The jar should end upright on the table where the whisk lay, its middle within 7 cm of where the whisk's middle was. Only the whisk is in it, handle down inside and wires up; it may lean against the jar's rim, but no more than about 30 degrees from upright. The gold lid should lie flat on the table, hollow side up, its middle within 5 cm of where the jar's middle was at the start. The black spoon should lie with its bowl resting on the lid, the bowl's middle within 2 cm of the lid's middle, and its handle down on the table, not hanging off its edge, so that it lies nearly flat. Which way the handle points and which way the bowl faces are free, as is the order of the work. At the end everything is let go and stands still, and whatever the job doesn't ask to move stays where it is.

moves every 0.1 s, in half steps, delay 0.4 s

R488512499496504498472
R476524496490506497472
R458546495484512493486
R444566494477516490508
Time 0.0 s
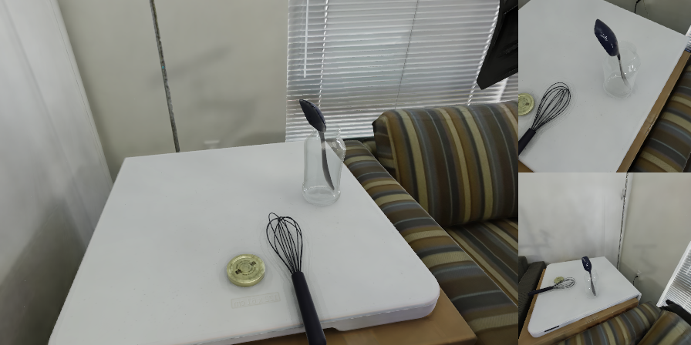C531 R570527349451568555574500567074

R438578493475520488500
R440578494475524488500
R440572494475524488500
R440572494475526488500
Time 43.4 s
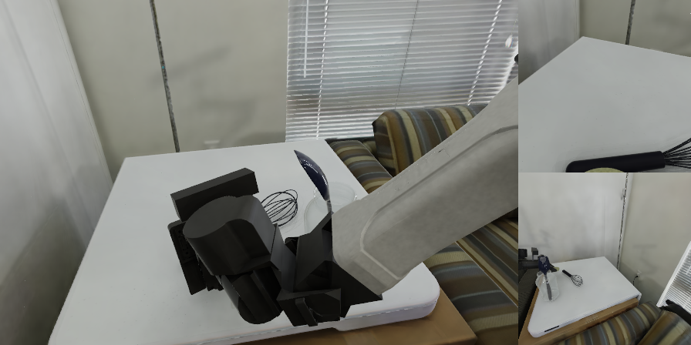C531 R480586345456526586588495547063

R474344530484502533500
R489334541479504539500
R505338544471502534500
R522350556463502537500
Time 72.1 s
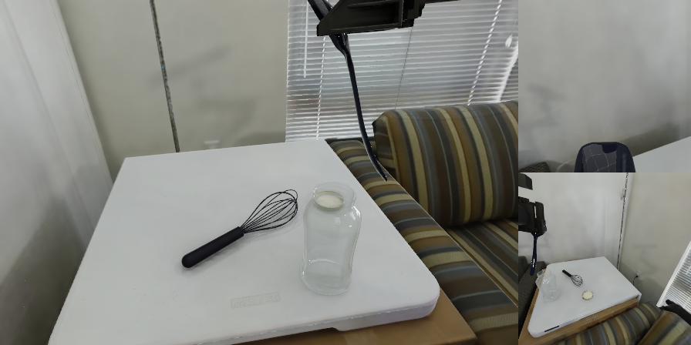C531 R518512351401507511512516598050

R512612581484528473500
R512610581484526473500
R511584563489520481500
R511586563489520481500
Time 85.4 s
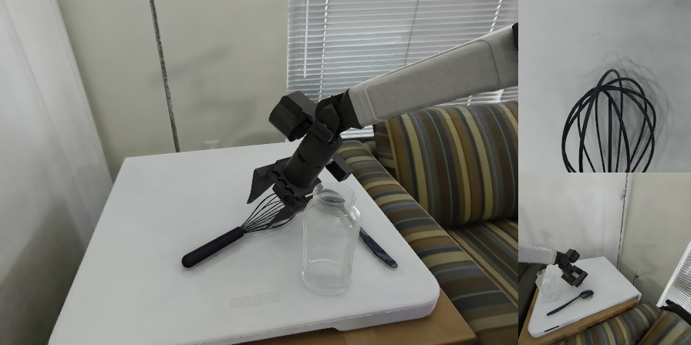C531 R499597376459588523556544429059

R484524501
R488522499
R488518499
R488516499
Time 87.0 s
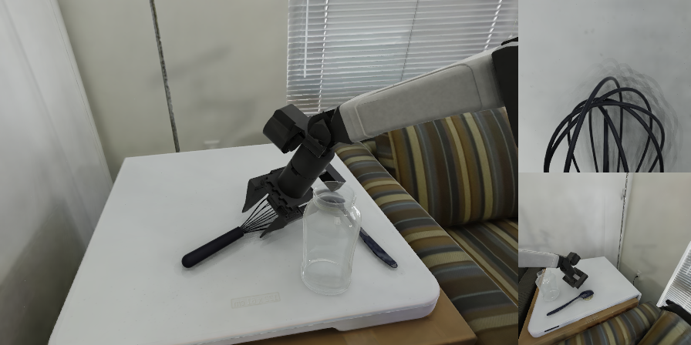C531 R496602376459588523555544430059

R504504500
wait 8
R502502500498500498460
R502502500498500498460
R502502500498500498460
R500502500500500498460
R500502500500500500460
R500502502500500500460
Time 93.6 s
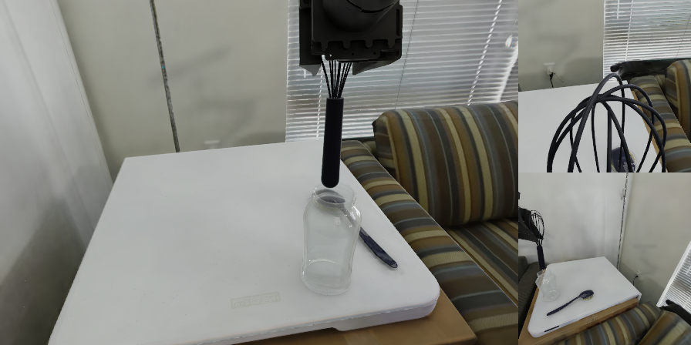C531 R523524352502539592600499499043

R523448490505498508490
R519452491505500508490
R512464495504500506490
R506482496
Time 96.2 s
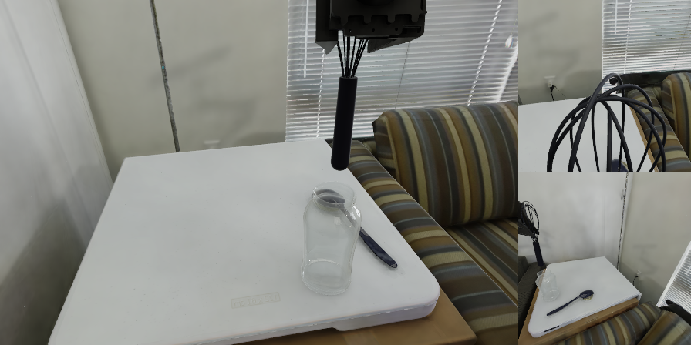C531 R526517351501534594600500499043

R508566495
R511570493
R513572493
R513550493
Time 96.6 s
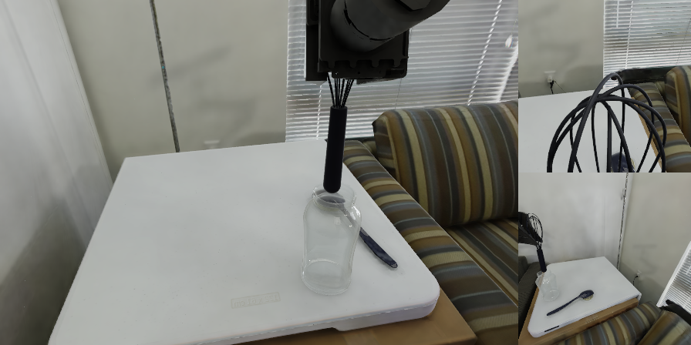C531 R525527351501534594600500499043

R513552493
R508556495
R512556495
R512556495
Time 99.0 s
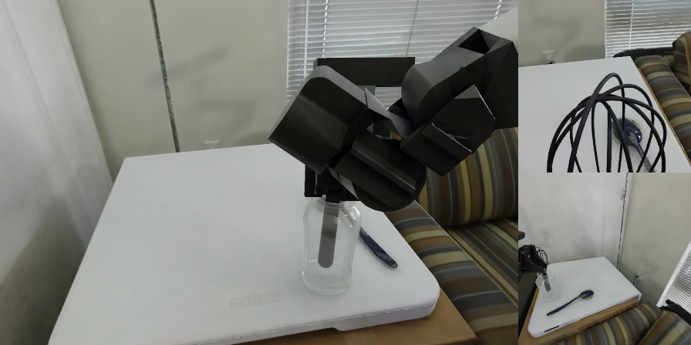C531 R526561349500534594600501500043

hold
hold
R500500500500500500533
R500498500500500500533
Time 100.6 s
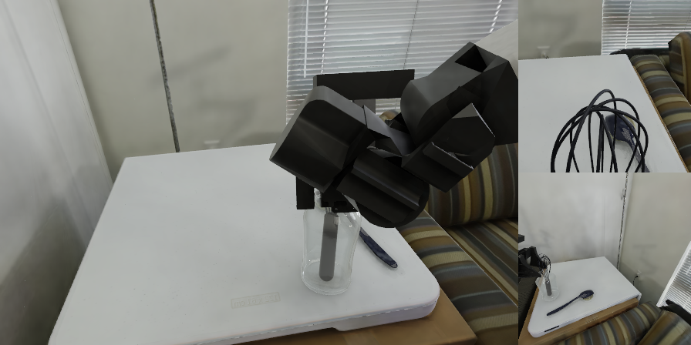C531 R528564347502534594600495500074

R466428441506506533500
R471446456504506528500
R470462470502506528500
R475480486502506522500
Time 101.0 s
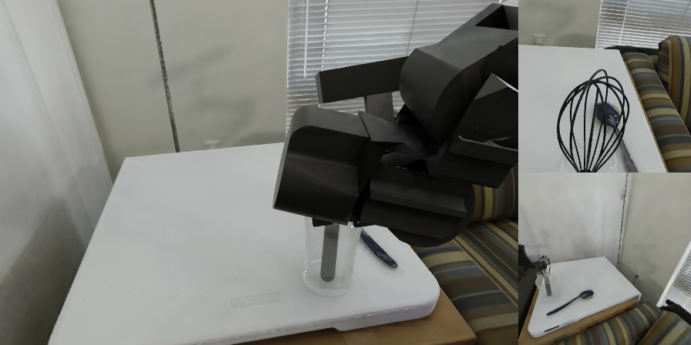C531 R530557335503535594599487502074

R480488497501506518500
R482492501501504514500
R484492503501504512500
R486490503501502508500
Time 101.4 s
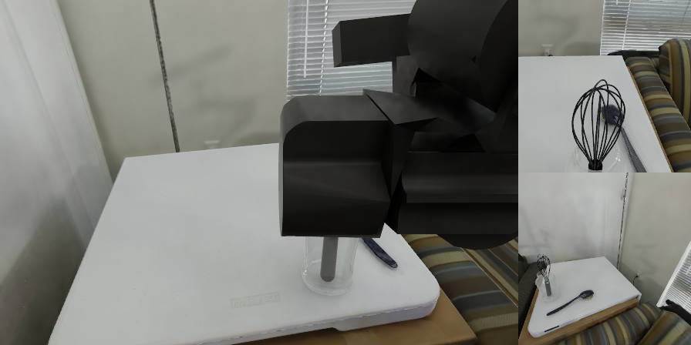C531 R528549327501534594600493501074

R486490503501502508500
R490492501502502506500
R494496502
hold
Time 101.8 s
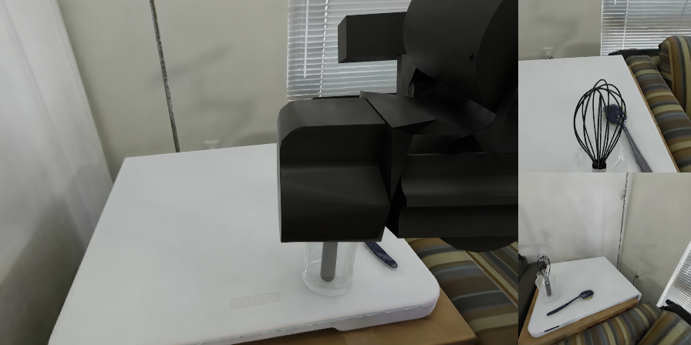C531 R527549326501534594600497500074

hold
hold
hold
hold
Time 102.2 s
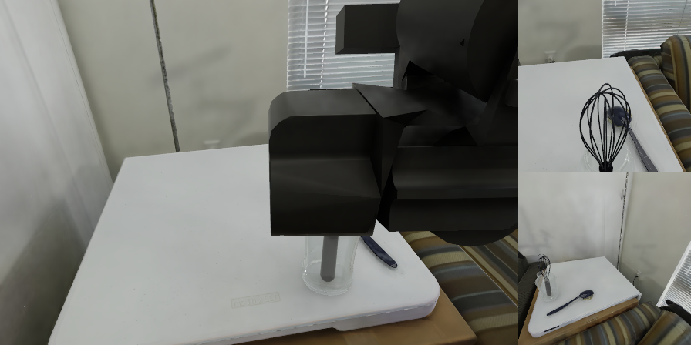C531 R526548326501533594600500499074

hold
hold
hold
hold
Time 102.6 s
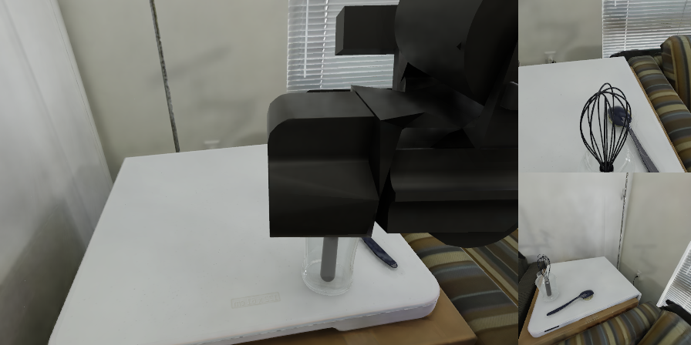C531 R526548326501533594600501499074

hold
hold
hold
hold
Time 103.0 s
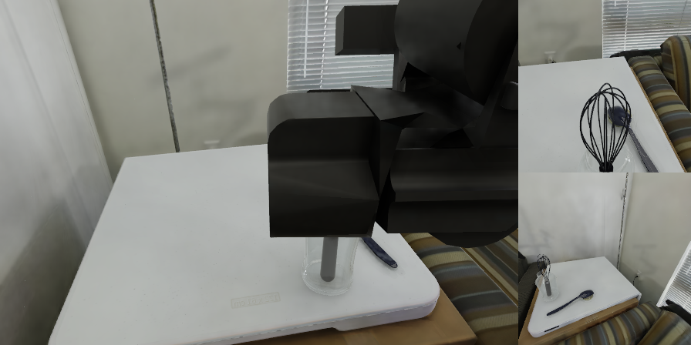C531 R526548326501533594600500499074

hold
hold
hold
hold
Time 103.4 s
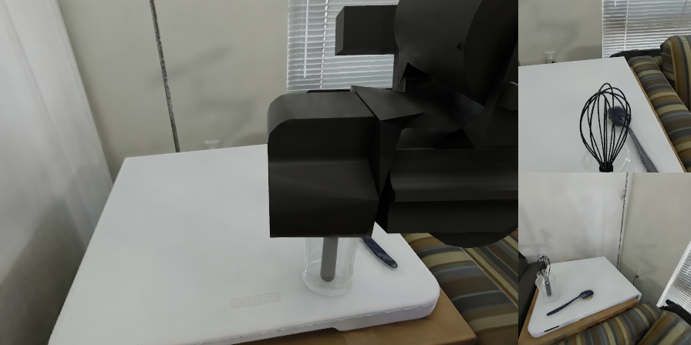C531 R526548326501533594600500499074

done
